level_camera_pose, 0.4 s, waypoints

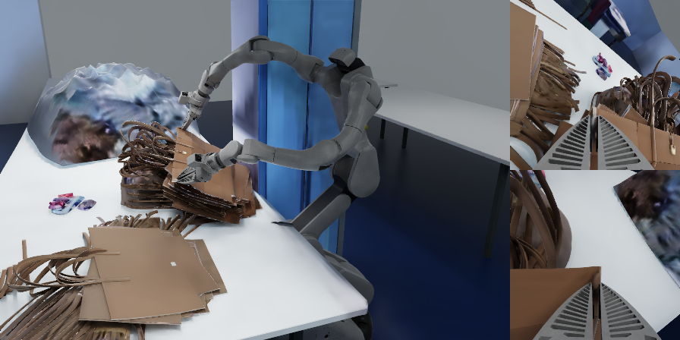R -373 600 2297, -48 81 34, -6 -42 91, 8. L -313 686 1759, -75 51 43, -8 -71 70, 8. Camera 920, 0 34 94, 100 0 0
R407650824452581534494458591008 L422671690425551543492429570008

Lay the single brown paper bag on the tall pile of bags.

R406651825452581534494458591000 L420671690425550544493428569000
